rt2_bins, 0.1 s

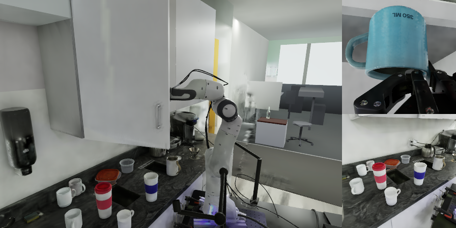R 581 155 623, 77 -5 -64, 7 100 0, 13. Camera -98 1135 817, 31 -92 -22, -95 -32 0

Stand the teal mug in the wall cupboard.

0 142 126 125 128 129 124 255
